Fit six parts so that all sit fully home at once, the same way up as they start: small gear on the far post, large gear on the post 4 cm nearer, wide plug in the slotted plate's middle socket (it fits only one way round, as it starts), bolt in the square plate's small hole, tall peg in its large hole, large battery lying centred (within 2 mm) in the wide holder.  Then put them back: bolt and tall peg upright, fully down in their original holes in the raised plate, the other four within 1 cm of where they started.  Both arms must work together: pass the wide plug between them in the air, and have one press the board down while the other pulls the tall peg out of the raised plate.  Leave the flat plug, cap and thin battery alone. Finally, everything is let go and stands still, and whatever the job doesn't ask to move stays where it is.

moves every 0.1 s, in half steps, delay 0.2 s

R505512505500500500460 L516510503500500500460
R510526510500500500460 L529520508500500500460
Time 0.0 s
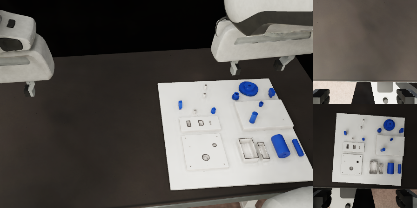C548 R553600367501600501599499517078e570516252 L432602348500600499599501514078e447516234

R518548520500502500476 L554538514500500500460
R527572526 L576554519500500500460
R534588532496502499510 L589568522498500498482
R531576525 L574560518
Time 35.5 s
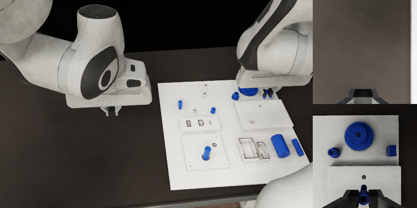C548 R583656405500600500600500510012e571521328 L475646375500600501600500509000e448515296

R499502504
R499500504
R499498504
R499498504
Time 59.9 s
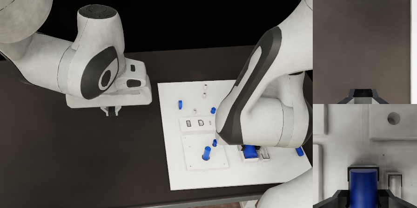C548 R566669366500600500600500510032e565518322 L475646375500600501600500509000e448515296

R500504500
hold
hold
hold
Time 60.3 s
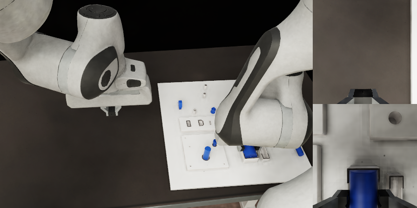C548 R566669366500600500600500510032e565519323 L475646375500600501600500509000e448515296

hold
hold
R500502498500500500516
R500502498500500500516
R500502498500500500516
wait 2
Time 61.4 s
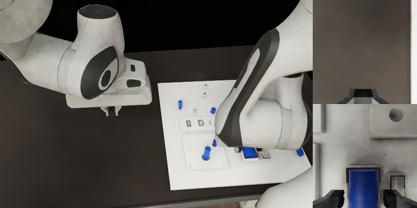C548 R566670366500600500600500510047e565519324 L475646375500600501600500509000e448515296

R500494502
R500494502
R500472502
R499450504
R500438529
R501432553
R500444557
R502462568
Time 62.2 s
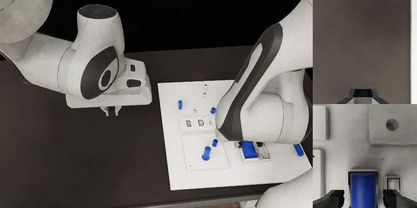C548 R566666369500600500600500510047e565517320 L475646375500600501600500509000e448515296

R502482576
R504494585
R505504571
R506512577495500495500
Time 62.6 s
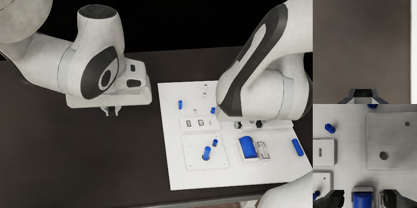C548 R566659380499600502600501510047e565515316 L475646375500600501600500509000e448515296

R507516581495500495500
R507516592495500495500
R508516577495500495500
R509516580495500495500
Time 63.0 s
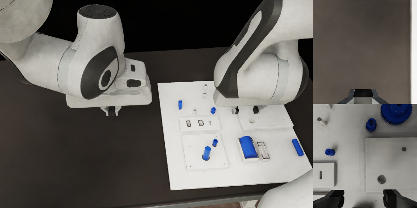C548 R565658391498600503600502510047e565518321 L475646375500600501600500509000e448515296

R509516582495500495500
R510512586495500495500
R510512578495500495500
R512518568495500495500
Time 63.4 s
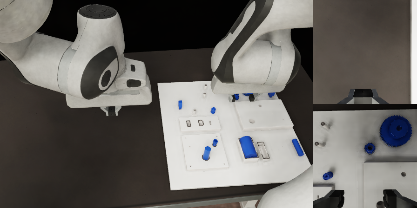C548 R565658403498600502600502510047e565521327 L475646375500600501600500509000e448515296

R513526554495500495500
R513528542495500495500
R515528534495500493500
R514524528495500493500
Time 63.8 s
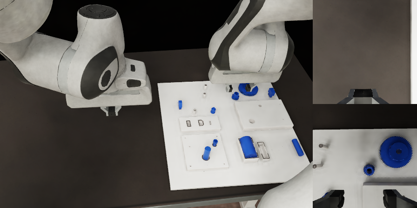C548 R565659413497600502599502510047e565525333 L475646375500600501600500509000e448515296

R514518521495500493500
R513516513495500495500
R513518507495500493500
R514518503497500493500
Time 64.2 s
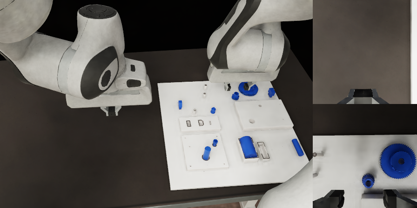C548 R565662417498600502599502510047e565528337 L475646375500600501600500509000e448515296

R514520501497500493500
R514518503497500493500
R514516503497500493500
R513514505499500494500
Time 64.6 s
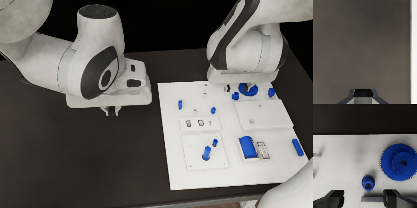C548 R565664417498600501599502510047e565529338 L475646375500600501600500509000e448515296

R513512505
R513510505
R513508505
R513508505
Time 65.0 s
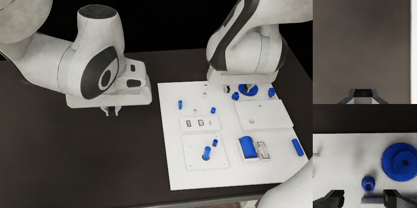C548 R565665417498600500599502510047e565529339 L475646375500600501600500509000e448515296

R512508503
R508506502
R502504500
hold
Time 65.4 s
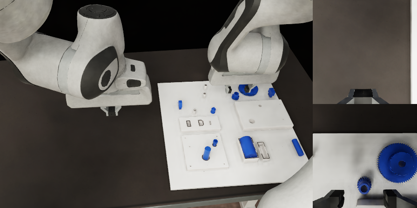C548 R567666417499600500599501510047e565530339 L475646375500600501600500509000e448515296

R496498501
hold
hold
hold
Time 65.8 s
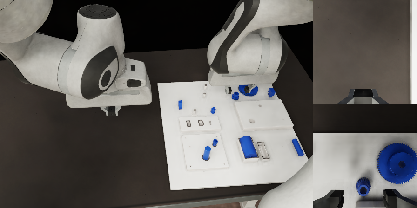C548 R566666417500600500599500510047e564530340 L475646375500600501600500509000e448515296

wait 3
R500506498500500500488
R500512498500500500488
R500514498
R500518498500500500507
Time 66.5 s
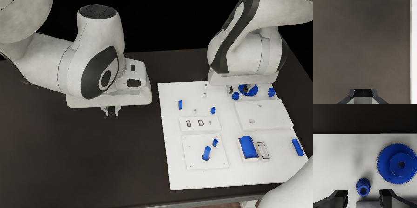C548 R567666418501600500600499510034e564530340 L475646375500600501600500509000e448515296

R500520500
R500520500
R500518502
R500514502
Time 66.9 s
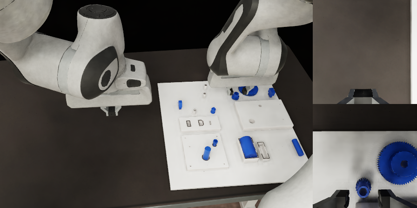C548 R567668417501600500600499510035e564531341 L475646375500600501600500509000e448515296

R499512504
R499510504
R499508504
R499508504
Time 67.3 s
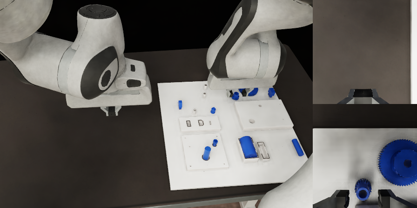C548 R567670417501600500600499510035e564532342 L475646375500600501600500509000e448515296

R499506504
R499506504
R499504504
R500504502
hold
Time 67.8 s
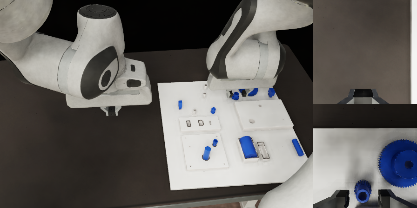C548 R567670417501600500600499510035e564533342 L475646375500600501600500509000e448515296

hold
hold
hold
hold
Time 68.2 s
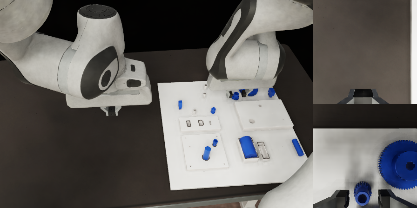C548 R567671417501600500600499510035e564533343 L475646375500600501600500509000e448515296

R500500500500500502465
R500500500500500502465
R500500500500500502479
R500500500500500502485
R498500500500500502486
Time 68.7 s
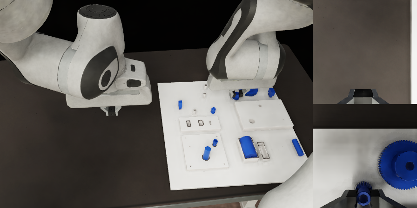C548 R567671417501600500600499510015e564533343 L475646375500600501600500509000e448515296

R498500500500500502486
hold
R500488500
R500476500
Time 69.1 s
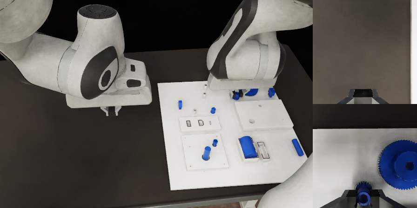C548 R567671417500600500600500509015e565533343 L475646375500600501600500509000e448515296

R491452502
R481428504
R455428511
R431434516
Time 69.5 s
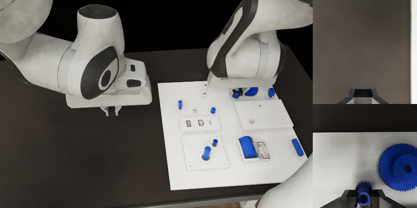C548 R567669419500600501600500509015e564532342 L475646375500600501600500509000e448515296

R423452516
R414470518
R420484517
R431490518
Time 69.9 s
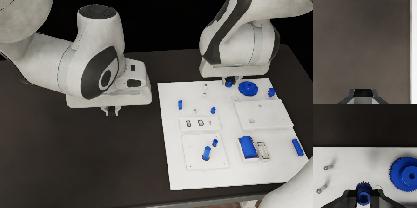C548 R558661422499600501599501511015e562529339 L475646375500600501600500509000e448515296

R449496518
R462508514
R473518512
R477522509
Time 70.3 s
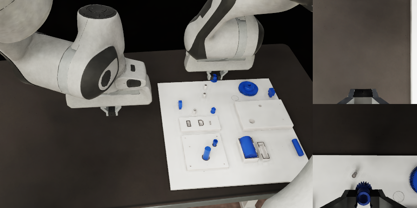C548 R547659425498600501599502511015e558530339 L475646375500600501600500509000e448515296

R480522508
R484516507
R489512506
R493512503
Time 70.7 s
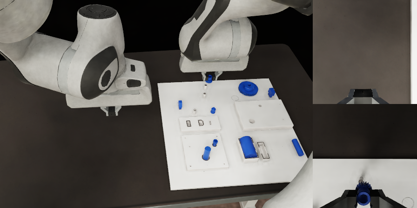C548 R544661426498600501599502511015e557532341 L475646375500600501600500509000e448515296

R496510501
R496510499
R496510501
R496508501
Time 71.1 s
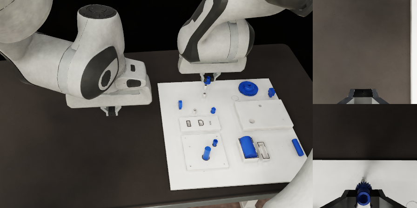C548 R544663427498600500599502511015e557533342 L475646375500600501600500509000e448515296

R496506501
R496506501
R496504501
R495504503
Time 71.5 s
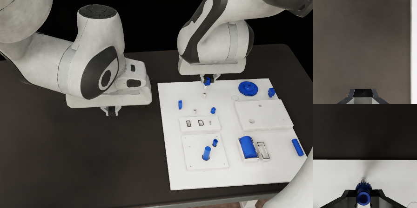C548 R544664426498600500599502511015e556534343 L475646375500600501600500509000e448515296

R495504503
R495504503
R496504501
R496504501
R496504501
hold
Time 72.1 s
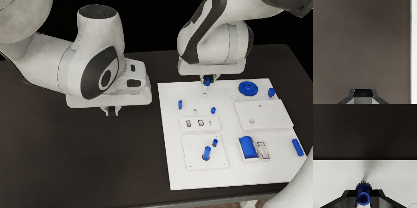C548 R544665427499600500599502510015e556534343 L475646375500600501600500509000e448515296

hold
R506500501
R508500502
R506500501
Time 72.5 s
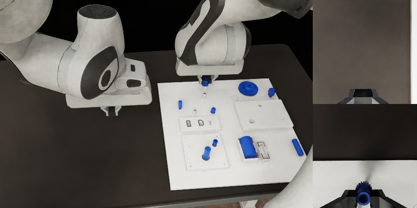C548 R542665427499600500600501509015e556535343 L475646375500600501600500509000e448515296

hold
hold
hold
hold
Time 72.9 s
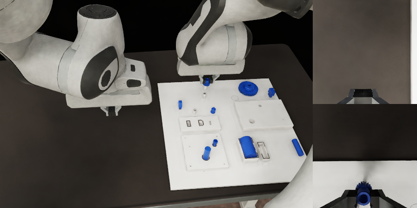C548 R543665427500600500600500509015e556535343 L475646375500600501600500509000e448515296

hold
R500502500
hold
hold
hold
hold
hold
R500502500
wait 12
R500502500
hold
hold
hold
hold
hold
hold
hold
hold
R500502500
hold
R500504500
hold
hold
hold
hold
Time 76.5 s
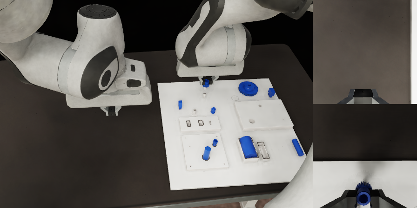C548 R543667427500600500600500510015e555535344 L475646375500600501600500509000e448515296

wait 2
R500504500
R500508500
R500510500
R500512500
R500512500
R500512500
R500512502
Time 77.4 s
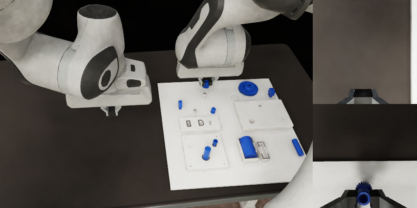C548 R543668427500600500600500510015e555536345 L475646375500600501600500509000e448515296

R500512502
R500510502
R500508502
R500506500
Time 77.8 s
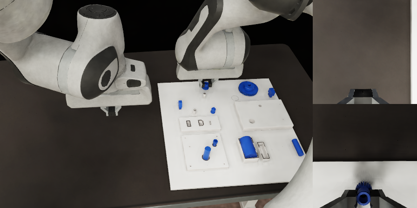C548 R543670427500600500600500510015e555537346 L475646375500600501600500509000e448515296

R500506500
R500504500
R500504500
hold
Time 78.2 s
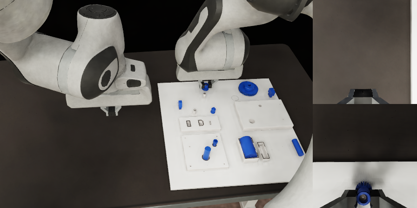C548 R543671427500600500600500510015e555538346 L475646375500600501600500509000e448515296

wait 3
R500502500500500500538
R500502500500500500538
R500502500500500500533
R500502500500500500512
hold
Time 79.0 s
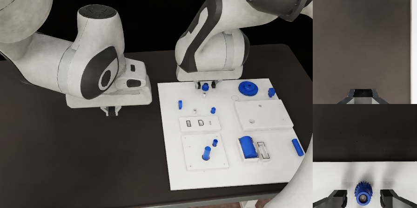C548 R543671427500600500600500510047e555538346 L475646375500600501600500509000e448515296

hold
hold
hold
hold
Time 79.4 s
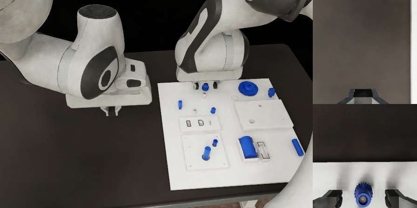C548 R543671427500600500600500510052e555538346 L475646375500600501600500509000e448515296

R500496500
hold
R502480498
R504462499
R529448498
R557436494
R555446490
R573458485
R580472479
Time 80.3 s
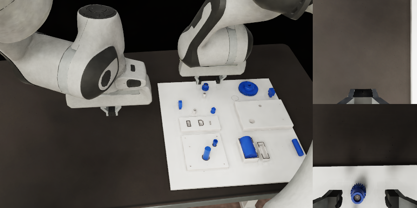C548 R546667429500600502600500508052e557536345 L475646375500600501600500509000e448515296

R591480477496496499500
R571486475496496499500
R573484477496496501500
R571482477496494501500
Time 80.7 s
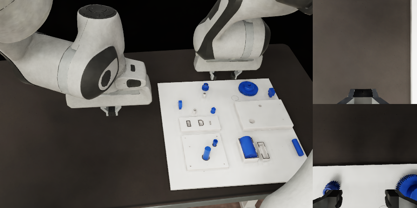C548 R558663430500600502600500508052e561534344 L475646375500600501600500509000e448515296

R571480477496494501500
R564480477
R554486479
R542494478
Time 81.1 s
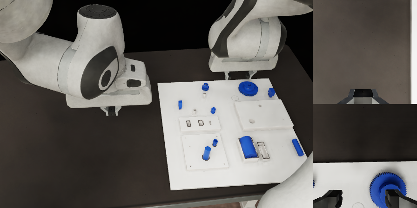C548 R570663430501600501600499508052e565534344 L475646375500600501600500509000e448515296

R531498480
R525502481
R520504482
R512510482
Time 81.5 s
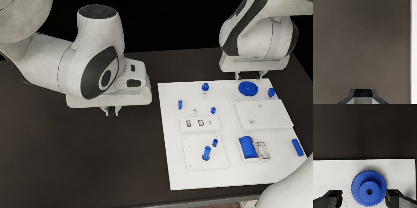C548 R577663429501600501600499509052e568534343 L475646375500600501600500509000e448515296

R506514483
R501516484
R501516486
R500514490
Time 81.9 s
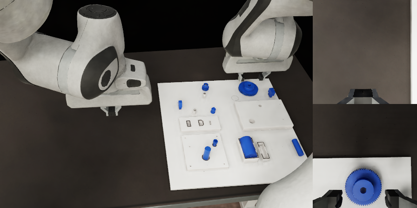C548 R579663429501600500600499509052e569534343 L475646375500600501600500509000e448515296

R500512492
R500510492
R499508494
R499506494
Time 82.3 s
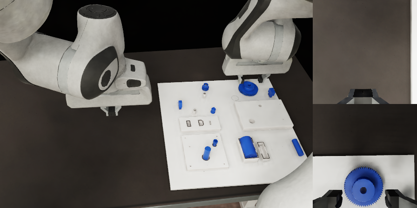C548 R579665428501600499600499509052e569535344 L475646375500600501600500509000e448515296

R499506494
R499504494
R499504494
R499504494
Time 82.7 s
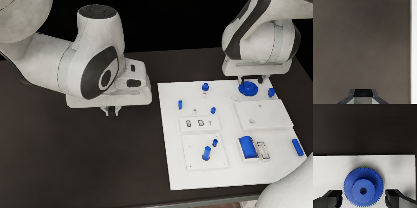C548 R579666428501600499600499509052e569535344 L475646375500600501600500509000e448515296

R499502494
R501502494
R501500496
hold
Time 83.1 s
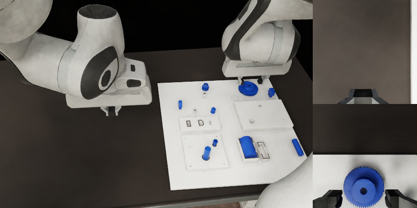C548 R579666427500600500599500510052e569535345 L475646375500600501600500509000e448515296

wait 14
R500504500
R500512500
R500512500
R500518500
R500522500
R500524502
R500526502
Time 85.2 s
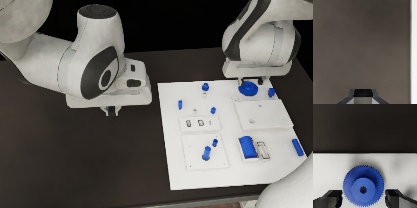C548 R579666427500600500599500510052e569535345 L475646375500600501600500509000e448515296

R499526504
R499524504
R499522504
R499522506
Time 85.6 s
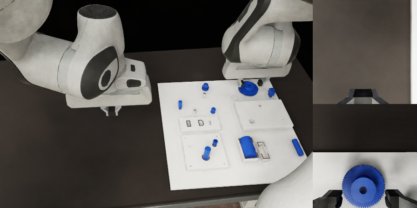C548 R579668427500600500599500510052e569535345 L475646375500600501600500509000e448515296

R499520506
R499518506
R499518506
R499516506
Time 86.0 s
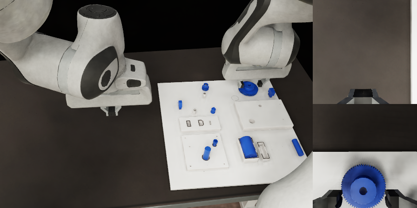C548 R579668426500600500599500510052e569536345 L475646375500600501600500509000e448515296

R499516506
R498512508
R498506508
R498500510
R498498508
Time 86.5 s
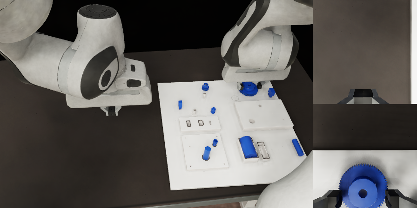C548 R579671426500600500599500510052e569537346 L475646375500600501600500509000e448515296

R497496503
hold
hold
hold
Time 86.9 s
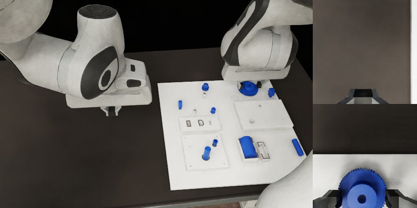C548 R579670428500600500599500510052e569537347 L475646375500600501600500509000e448515296

hold
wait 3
R500498500500502500460
R500498502500502500460
R502498502500502500463
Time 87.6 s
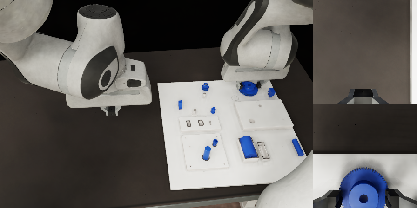C548 R579671427500600500599500510044e569537347 L475646375500600501600500509000e448515296

R502498502500500500468
R502498502500500500468
R502498502500500500468
R502486502
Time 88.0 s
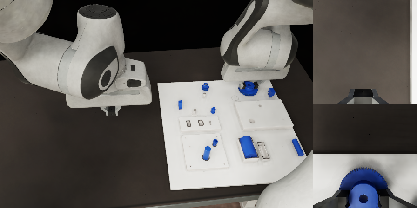C548 R579670427500600500599500510033e569537347 L475646375500600501600500509000e448515296

R500472502
R490450498
R477428491
R451432481
R427444470
R418462462
